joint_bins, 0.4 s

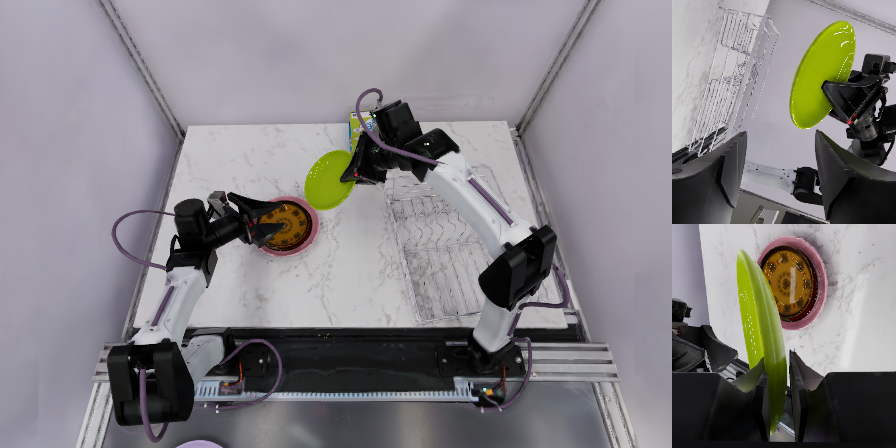R joints 32 104 107 -49 -14 45, 358 7 266, 44 58 -69, 6 -78 -62, 10. L joints 4 59 32 4 50 -86, 286 172 219, 64 -72 -26, 36 -1 93, 56. Camera -159 11 955, 49 3 -87, 0 -100 -3

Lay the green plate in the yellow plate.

129 128 127 129 129 129 0 128 128 128 128 128 128 170
